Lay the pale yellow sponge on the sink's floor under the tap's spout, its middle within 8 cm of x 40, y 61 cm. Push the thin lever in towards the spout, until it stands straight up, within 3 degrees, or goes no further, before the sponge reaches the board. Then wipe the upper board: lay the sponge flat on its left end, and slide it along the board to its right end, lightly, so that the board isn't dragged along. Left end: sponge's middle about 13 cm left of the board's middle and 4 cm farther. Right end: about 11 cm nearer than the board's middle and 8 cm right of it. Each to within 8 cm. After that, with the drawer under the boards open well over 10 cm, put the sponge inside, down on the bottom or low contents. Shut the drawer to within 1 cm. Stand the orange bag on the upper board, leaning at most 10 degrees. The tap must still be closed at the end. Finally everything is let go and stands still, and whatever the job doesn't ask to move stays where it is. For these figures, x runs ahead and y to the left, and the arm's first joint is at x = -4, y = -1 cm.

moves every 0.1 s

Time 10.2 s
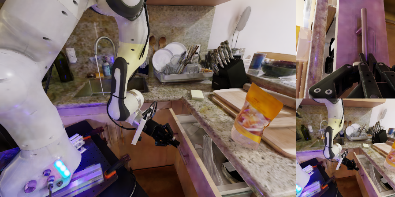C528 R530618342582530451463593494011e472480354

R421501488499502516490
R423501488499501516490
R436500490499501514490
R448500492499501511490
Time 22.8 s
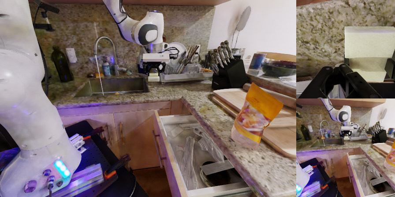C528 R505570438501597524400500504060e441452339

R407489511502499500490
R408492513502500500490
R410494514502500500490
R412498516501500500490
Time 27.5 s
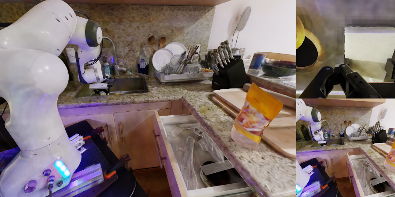C528 R397634499498597523401501489060e422502393

R497502507503499501529
R497502506503499501529
R498503504502499501521
R499503503502499501511
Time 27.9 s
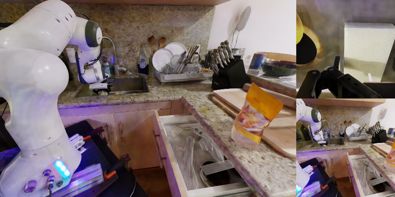C528 R397634500498597524401501489087e422503394

R500503503
R500502502
hold
hold
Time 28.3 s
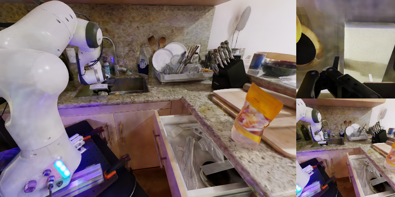C528 R397635500497597526401500489088e422504394

hold
hold
hold
hold
hold
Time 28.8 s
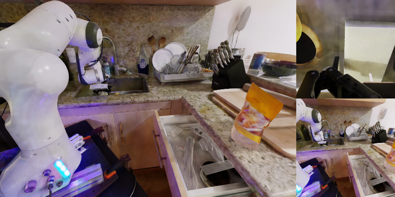C528 R397634501497597526401500488088e422504394

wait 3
R500489494502500501500
R501479490505500501500
R504460481509500502500
R509444471511501501500
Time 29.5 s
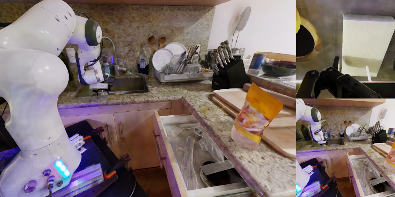C528 R396630502495594533401499486088e422500392

R522430467512502501500
R533422466512503501500
R548421474510504501500
R559424481509504502500
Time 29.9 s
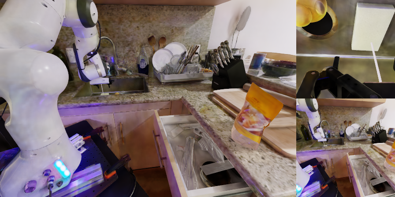C528 R404610499494589546401501486088e425484385

R566429489508504502500
R567433495508502502500
R564437504509501502460
R559439511510501502460
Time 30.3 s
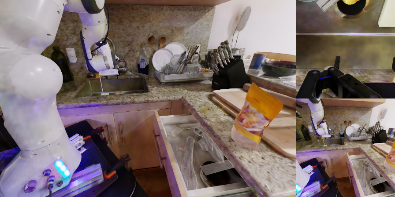C528 R423592501495584554401501490085e435475376

R554442522511501502460
R549444531511501502460
R543448546512501503460
R540452558513501503460
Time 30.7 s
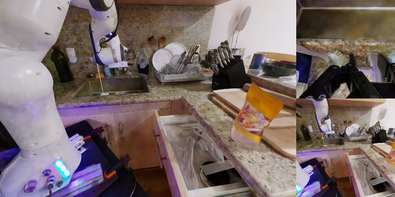C528 R442572510496575566400502491039e447474371

R537462569512501504460
R535471576512500505466
R531481576510500505477
R529487574510500505487
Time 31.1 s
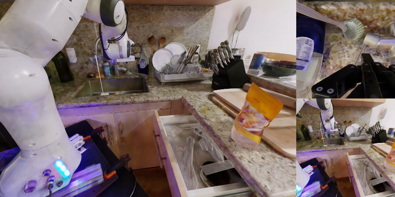C528 R454560528495566575400503491001e453483375

R523494560507501505500
R516498548505501504500
R508501531502501504500
R501501520501500503500
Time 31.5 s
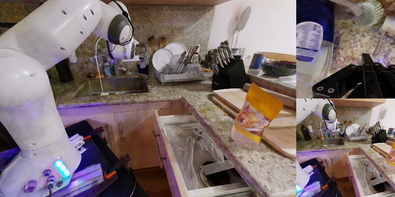C528 R460559540495561579400502492000e456495380

R497500512
R496500507
R497500505
R496501504
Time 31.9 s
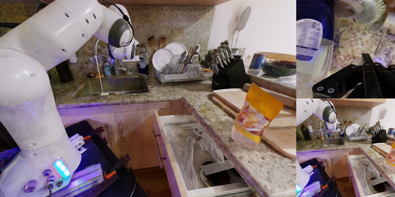C528 R460559542494561579400501491000e456497381

R497501503
R497501502
hold
hold
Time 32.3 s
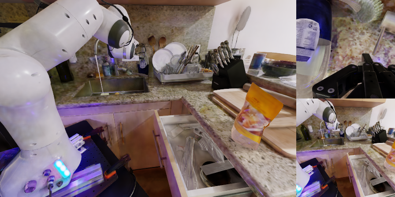C528 R459559542493562579400500491000e456498382

hold
hold
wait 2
R500507508
R499514517
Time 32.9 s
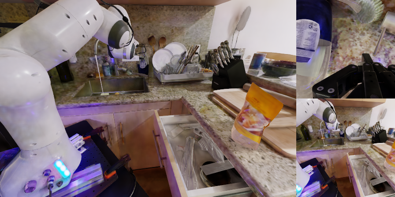C528 R459560543493562578400500491000e455500383

R498522527
R497527535
R498526535
R500523533
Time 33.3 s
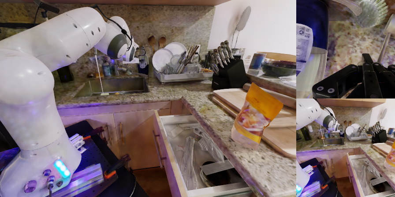C528 R458567550492563577400500490000e452510388

R503514524
R504506516
R505500510
R504497506
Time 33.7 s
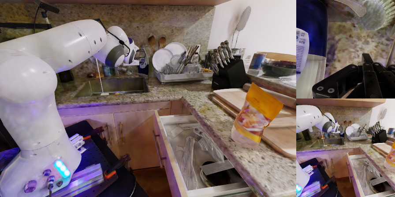C528 R458571554493562578400500491000e448518391

R497496503
R489497501
R482499499
R479499498
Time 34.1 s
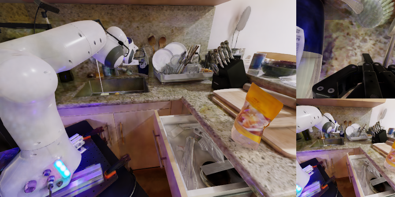C528 R456570555492562578400500490000e447519392

R479499496
R479499494
R476497493
R474496492
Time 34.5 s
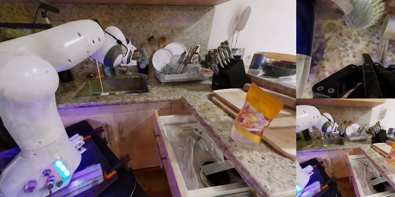C528 R452571555492561579400500490000e445518392

R475496491
R476496490
R481498491
R486499491
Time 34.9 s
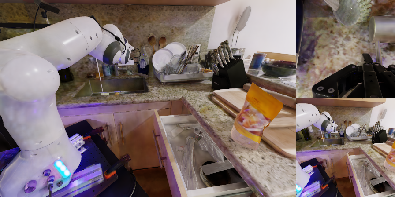C528 R447570555493561579400500490000e444516392

R490500491
R491501491
R492501491
R492501491
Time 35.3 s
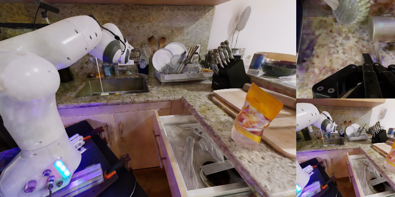C528 R447569555493561579400501491000e443515392

R492502492
R492505492
R493509493
R493511495
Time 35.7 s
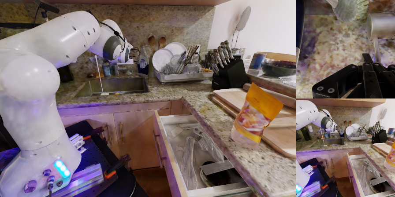C528 R447567554495561579400501492000e444512392

R492510496
R492509498
R492507499
R491505500
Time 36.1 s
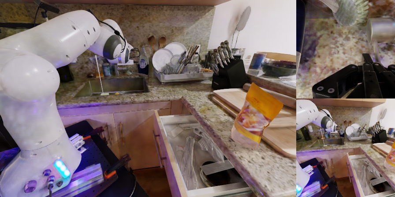C528 R447569553495561579400501492000e444511391

R491504500
R491504501
R491504501
R491504501
R491504501
R491504501
R491504501
R491504501
R491504501
R499504502
R507504503
R512501500
R518498497
R519487483
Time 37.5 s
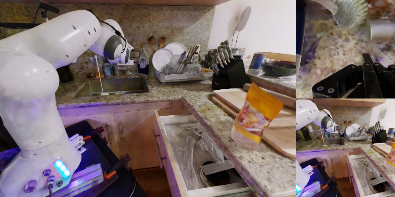C528 R447569552493561579400499492000e446509390

R520476469
R515475449497499498540
R508480432494499498540
R498496416490499498540
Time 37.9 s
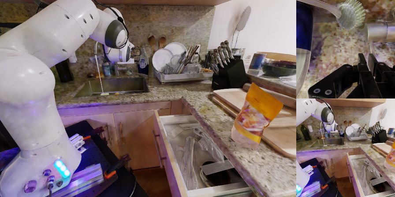C528 R448565541492563578400499491017e450496384

R492509405488499497540
R482523404486499497540
R476530407485499496540
R466534419485500496540
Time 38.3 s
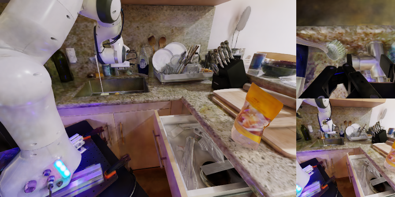C528 R441572518491572569401498489052e450480374

R458535432486500496537
R451537447487500496527
R445539459489499496517
R443542471490499497507
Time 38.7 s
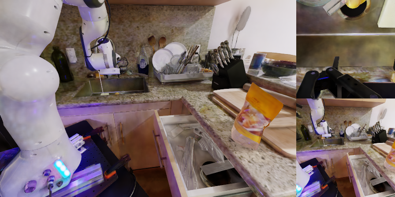C528 R424590494493584553401498489089e437471372

R441546479491499497500
R440550489492499497500
R439554497493499497500
R448559512495499498500
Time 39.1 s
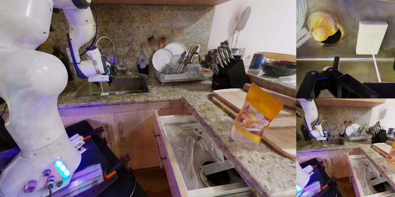C528 R406605484494590543401499489088e423473377

R458563524497499499500
R474553535
R485543540
R491526539
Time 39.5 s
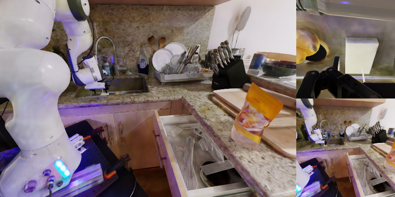C528 R399620484495592539401499489088e417482384

R493513535503499500500
R492505531503499500500
R490501528503498500500
R490501525503498500500
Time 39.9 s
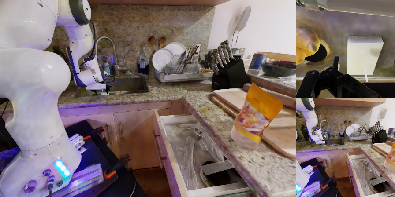C528 R399622487495592540401500490088e417485386

R490502524503498500500
R491502523502498500500
R494499522503498500500
R497495519503498499500
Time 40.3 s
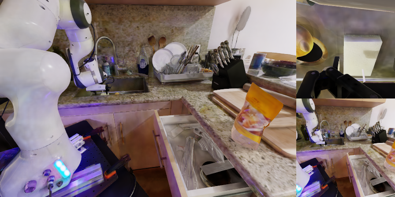C528 R397624490495591540401499489088e416488387

R499492514
R501492509
R502494503
R502497499
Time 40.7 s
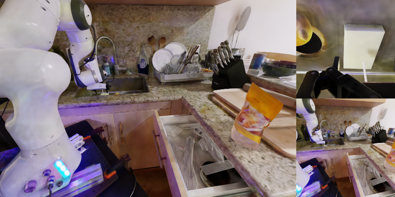C528 R397623493495590542401500488088e416489388

R502499497
R502499496
R501499496
R501499496
R500499496
R500499496
R500498497
R500498497
R500497498
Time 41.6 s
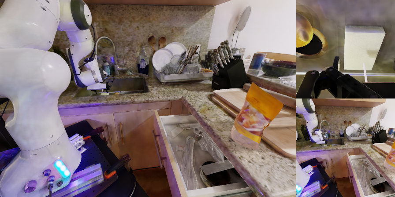C528 R397623493495591542401500488088e416489388

R500497498
R500498499
hold
hold
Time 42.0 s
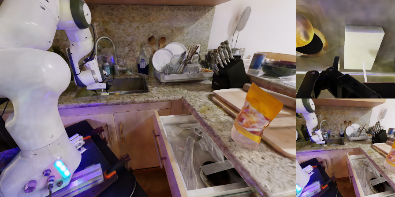C528 R397622492495591542401500488088e415488387

hold
hold
R501510502500503501500
R502520504500505501500
R501528508500505501500
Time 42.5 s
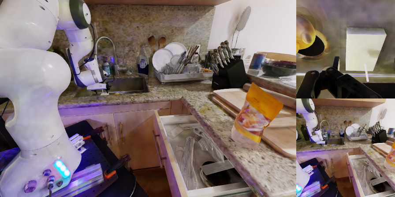C528 R398624492496591541401501490088e415489388

R498534512500503501500
R495534517
R495533521
R496525520502502502500
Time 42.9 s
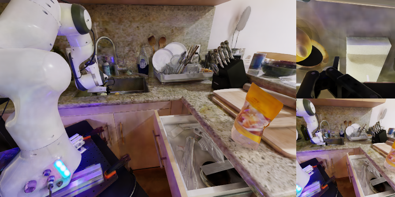C528 R398631492497592540400501491088e414494390

R497518517502501502500
R497511514502501502500
R497508512
R497507511502501501460
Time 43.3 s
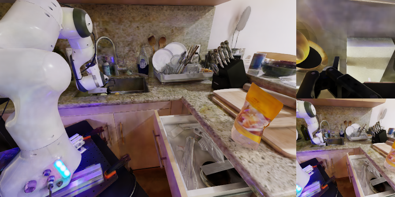C528 R398633494497592540400501491087e414497391

R497507510502501501460
R497507509502501501460
R498506506501501501460
R498504504501500501460
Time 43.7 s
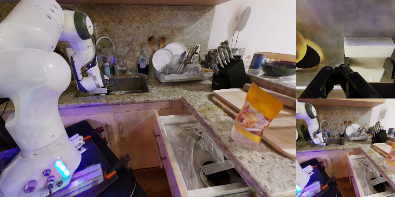C528 R398634496497591541400500492060e413499392

R499502502501500501460
R499501501501500501460
R499500500500500500460
hold
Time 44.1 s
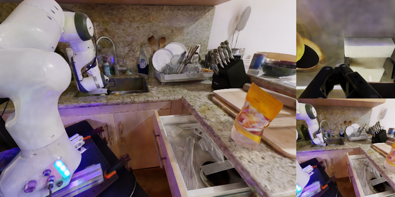C528 R398635497496591542400500492060e413499392

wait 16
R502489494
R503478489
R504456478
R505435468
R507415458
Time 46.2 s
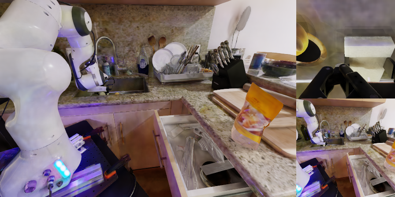C528 R397627495496591542400500492060e414492389

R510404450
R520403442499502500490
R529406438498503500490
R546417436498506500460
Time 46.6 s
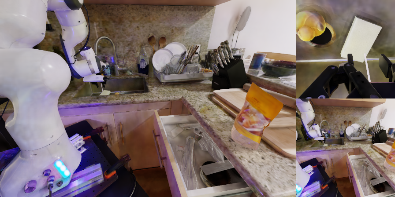C528 R401602485498590543400500495044e417472375

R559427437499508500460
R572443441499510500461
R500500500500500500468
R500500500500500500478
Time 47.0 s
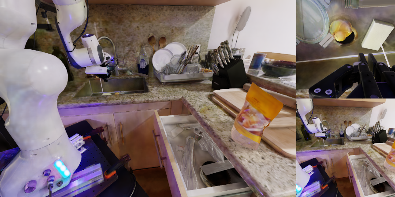C528 R416588475501591542400499504006e422459361

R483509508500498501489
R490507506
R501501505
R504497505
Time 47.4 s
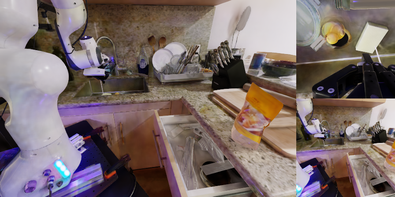C528 R412591475500591541400499503000e421461364

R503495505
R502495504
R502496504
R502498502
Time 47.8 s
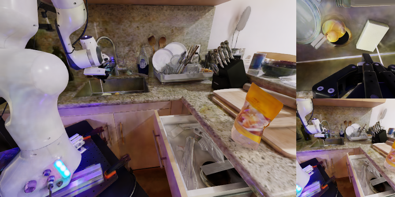C528 R412590477500591542400499503000e421461364

R501499501
hold
hold
hold
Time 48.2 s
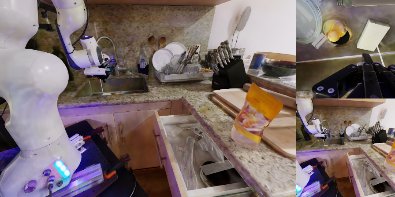C528 R413590477500591542400499504000e421461364

R494508504501501500540
R488516508501502500540
R477533516500506499540
R467548523500508499540
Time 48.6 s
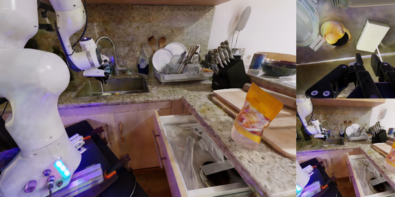C528 R410594478502591542400499508027e417464367

R461561531501510499540
R459569537502511498540
R470569539502509498540
R480566540502507498537
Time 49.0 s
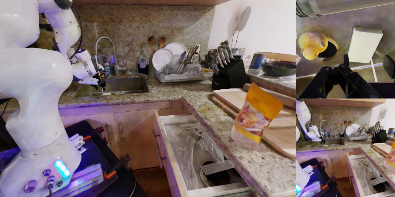C528 R399612484506591540401499517066e405476378

R491550535502504499527
R500536530503503499517
R502519521503502499508
R501508514
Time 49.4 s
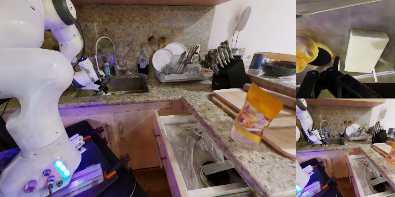C528 R398623491508591541402500519088e402488385

R499502509
R498499506
R498499504
R498501502
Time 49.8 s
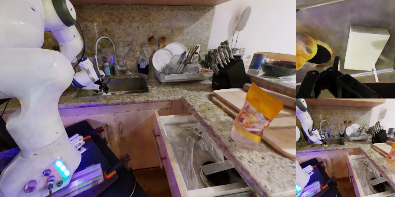C528 R398623493509590542402500520088e401489386

R499502501
R500502500
hold
hold
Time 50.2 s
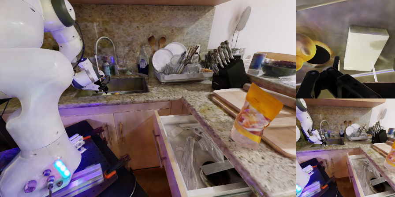C528 R398623493509590542402500520088e400489386

hold
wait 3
R499507503499501501500
R498514506
R498521509
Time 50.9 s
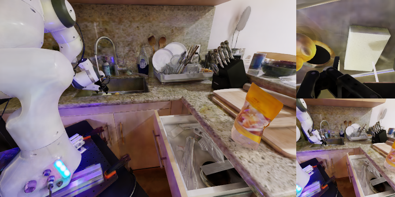C528 R398625494509590542402500521088e400491386

R498527511499502501500
R499528512
R500528513
R500524512
